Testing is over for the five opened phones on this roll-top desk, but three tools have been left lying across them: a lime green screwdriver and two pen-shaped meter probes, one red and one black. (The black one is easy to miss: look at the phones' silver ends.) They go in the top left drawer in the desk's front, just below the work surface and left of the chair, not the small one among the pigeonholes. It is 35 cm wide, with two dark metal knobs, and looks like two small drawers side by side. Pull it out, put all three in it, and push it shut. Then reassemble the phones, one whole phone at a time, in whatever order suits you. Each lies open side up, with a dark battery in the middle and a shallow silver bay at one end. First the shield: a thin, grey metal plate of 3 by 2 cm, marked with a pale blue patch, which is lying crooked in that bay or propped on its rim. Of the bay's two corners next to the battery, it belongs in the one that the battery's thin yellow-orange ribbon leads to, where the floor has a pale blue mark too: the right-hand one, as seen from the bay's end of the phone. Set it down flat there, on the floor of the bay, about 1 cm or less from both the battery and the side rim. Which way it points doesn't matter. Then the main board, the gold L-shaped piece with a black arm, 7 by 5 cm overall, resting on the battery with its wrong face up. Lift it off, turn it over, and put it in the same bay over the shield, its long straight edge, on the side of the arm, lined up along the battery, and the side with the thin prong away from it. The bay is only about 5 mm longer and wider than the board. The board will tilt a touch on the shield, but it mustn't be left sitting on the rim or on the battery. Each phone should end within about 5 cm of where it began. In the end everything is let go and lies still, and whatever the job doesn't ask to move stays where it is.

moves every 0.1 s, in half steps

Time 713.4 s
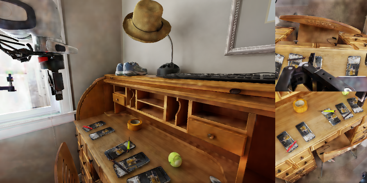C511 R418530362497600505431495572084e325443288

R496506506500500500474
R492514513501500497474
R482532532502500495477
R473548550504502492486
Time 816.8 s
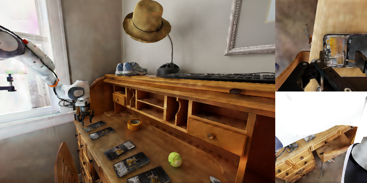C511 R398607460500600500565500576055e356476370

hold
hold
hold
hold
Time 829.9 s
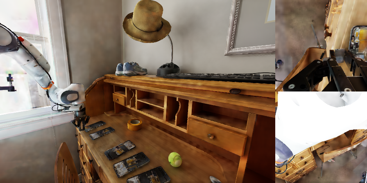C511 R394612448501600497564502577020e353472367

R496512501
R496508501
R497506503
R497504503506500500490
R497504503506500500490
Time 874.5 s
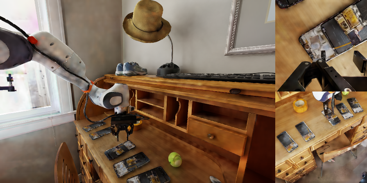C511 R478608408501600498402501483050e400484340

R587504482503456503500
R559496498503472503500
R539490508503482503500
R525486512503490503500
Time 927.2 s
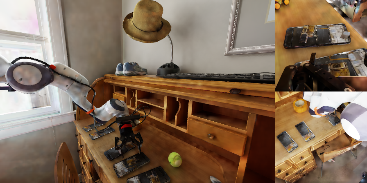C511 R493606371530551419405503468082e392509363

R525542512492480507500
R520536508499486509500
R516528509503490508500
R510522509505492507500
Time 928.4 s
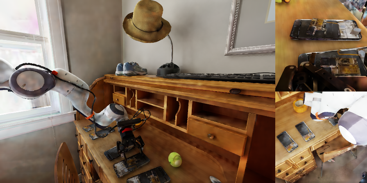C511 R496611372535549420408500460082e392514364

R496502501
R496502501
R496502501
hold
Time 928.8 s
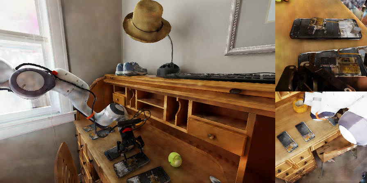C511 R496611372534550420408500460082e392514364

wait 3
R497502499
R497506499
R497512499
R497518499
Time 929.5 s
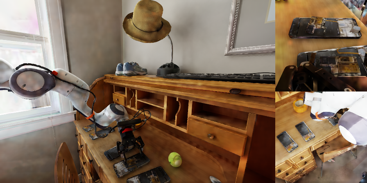C511 R496612372534550420408500461082e392515364

R498518501
R499516503
R501512504
R501510504
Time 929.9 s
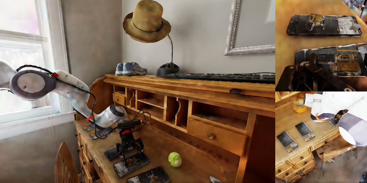C511 R495614372534550420408499461082e392516364

R501506504
R503506501
R503504501
R501504502
R501504502
R501504502
R501504502
R501504502
R501504502
hold
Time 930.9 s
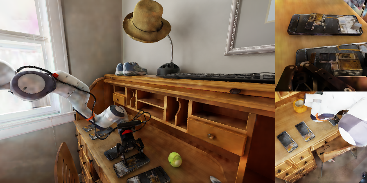C511 R496614372534550420408500461082e393517364

hold
hold
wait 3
R497500499500500500460
R497498499500500500460
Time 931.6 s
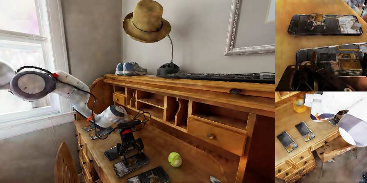C511 R496614372534550420408500461075e393517364

R497498499500500500460
R497502499500500500460
R497502499500500500460
R497502499500500500460
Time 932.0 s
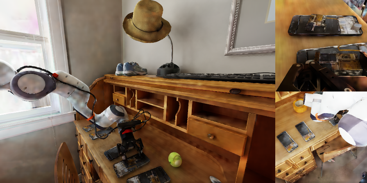C511 R496613372534550420408500461069e393517364

R497496499500500500460
R497492499
R497478499
R497466499503500501490
R498456501515502507490
R499448503527502512490
R494444502546506522490
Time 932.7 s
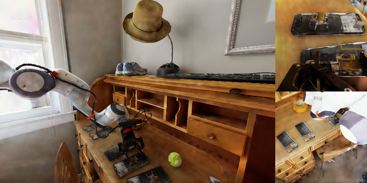C511 R497613374533556424408503462069e394513362

R487442500559508530490
R482442498568506536490
R478442497572506536490
R470446500573504534490
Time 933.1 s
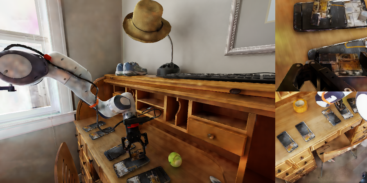C511 R500609376520583447405503469069e399498352

R465450502575502533490
R461456505574500531490
R461458505574500529490
R461466505572500525490
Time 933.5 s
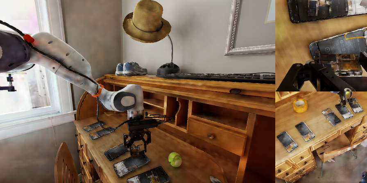C511 R499605377505599484403501475069e403487336

R464472506572500524490
R464480506573498521490
R465486508575498520490
R467488509574498518490
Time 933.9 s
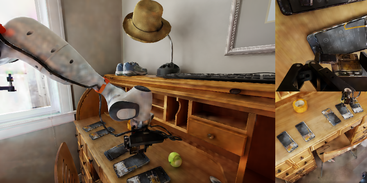C511 R498604379494597524402499480069e407485320

R470492512576498516490
R474498517576498511490
R478504522576498511490
R481512524568498508490
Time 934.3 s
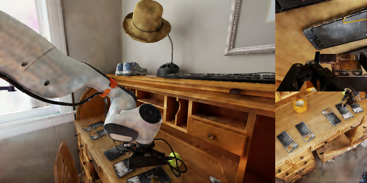C511 R497603379489580560401497485069e411489303

R481516524561498506490
R480524526543494502490
R481528526527492499490
R482526527516488497490
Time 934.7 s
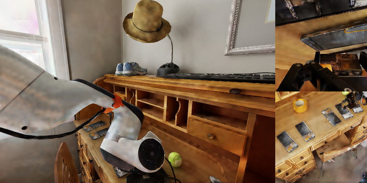C511 R497608379489565576401497488069e414499292

R484522527508488497490
R485516524505488496490
R486512520502488495490
R483508517501486496490
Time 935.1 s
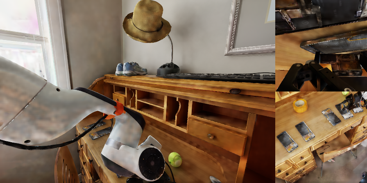C511 R497611380489562577401497489069e415503292

R483506517500486494490
R481502517500486494490
R481502517500486494490
R480500515499486496490
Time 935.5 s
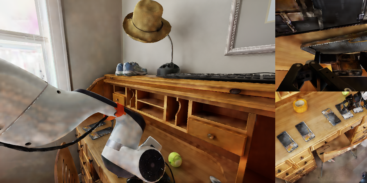C511 R497612380489562578401497488069e415503292

R480500515499488496490
R480500515499488496490
R480500515499486496490
R481500513499488496490
R485500505499490496490
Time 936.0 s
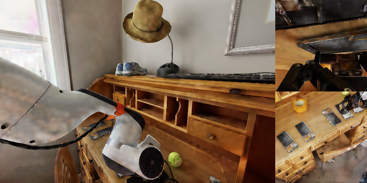C511 R496612383487562578401499485069e415504293

R492500496497494499490
R495500491
R499500490
R499498492
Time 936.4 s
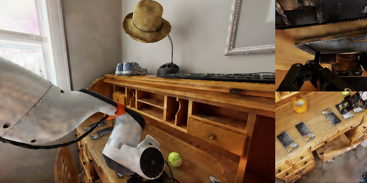C511 R495612382486562577401499483069e415504293

R499496496
R497496499
R496496501
R496498499
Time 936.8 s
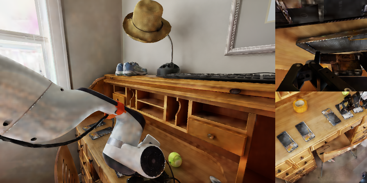C511 R495612382486562577402500482069e415503294

R496500499
R495502498
R495502498
R496502499
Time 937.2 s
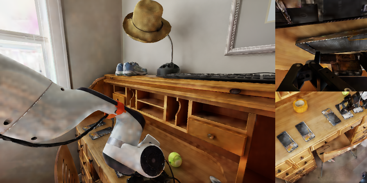C511 R495612382486563577402499482069e415503294

hold
hold
hold
hold
hold
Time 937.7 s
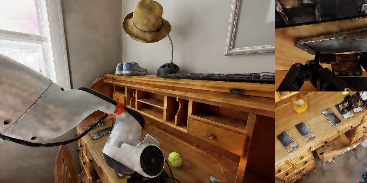C511 R495612382486563577402499482069e415503294

hold
hold
R501500497500502500516
R501500497500502500516
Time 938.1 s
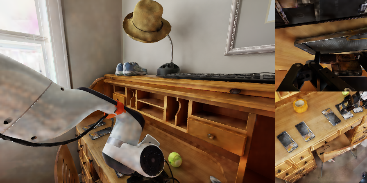C511 R495612382486563577402499482072e415503294

R502500499500502500516
R502498499499500498510
R503494501
R501488502
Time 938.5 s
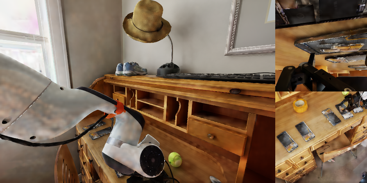C511 R495611382486563576402499483085e415502294

R501476502497500499500
R501466502495500498500
R500466500479500495500
R500472500463500492500
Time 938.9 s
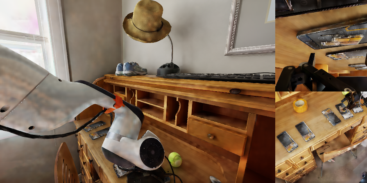C511 R495607381487566574401499483085e414498295

R497484499442500491500
R497494497428498487500
R497498499421498485500
R499496496418498484500
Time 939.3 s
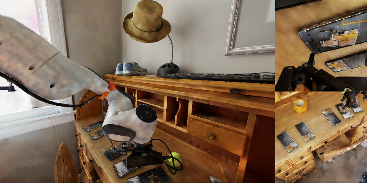C511 R495606381490587548401498483085e410488308

R500498494420500484500
R502502489420500484500
R502514489433500485500
R501522491444498490500
